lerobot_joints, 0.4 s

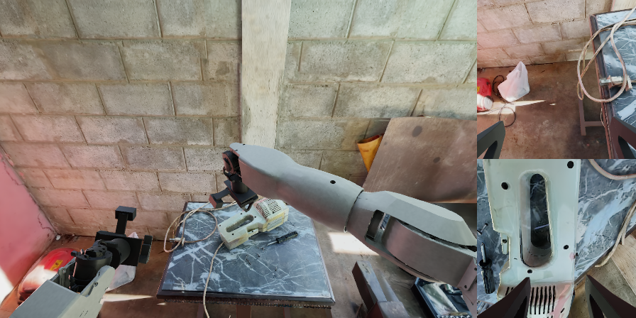R joints -70 -11 79 60 28 -17 84, 714 53 124, 12 -8 -99, 84 54 6, 47. L joints -7 41 -2 -118 48 54 -26, 560 366 139, 76 8 -64, -3 -99 -17, 89. Torso joints -59. Base. Camera 154 60 708, 82 1 -58, 1 -100 -1
{"right_j1.pos": -69.6, "right_j2.pos": -10.8, "right_j3.pos": 79.1, "right_j4.pos": 60.0, "right_j5.pos": 28.1, "right_j6.pos": -16.5, "right_j7.pos": 84.1, "right_grip.pos": 53, "left_j1.pos": -7.2, "left_j2.pos": 40.5, "left_j3.pos": -2.0, "left_j4.pos": -118.2, "left_j5.pos": 48.4, "left_j6.pos": 54.1, "left_j7.pos": -26.0, "left_grip.pos": 99, "t1.pos": -59.0, "forward.pos": 0.0, "left.pos": 0.0, "turn_left.pos": 0.0}

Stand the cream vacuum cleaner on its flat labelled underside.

{"right_j1.pos": -70.3, "right_j2.pos": -10.0, "right_j3.pos": 81.3, "right_j4.pos": 59.1, "right_j5.pos": 26.2, "right_j6.pos": -16.3, "right_j7.pos": 82.9, "right_grip.pos": 53, "left_j1.pos": -7.2, "left_j2.pos": 40.5, "left_j3.pos": -2.0, "left_j4.pos": -118.2, "left_j5.pos": 48.4, "left_j6.pos": 54.1, "left_j7.pos": -26.0, "left_grip.pos": 99, "t1.pos": -59.0, "forward.pos": 0.0, "left.pos": 0.0, "turn_left.pos": 0.0}
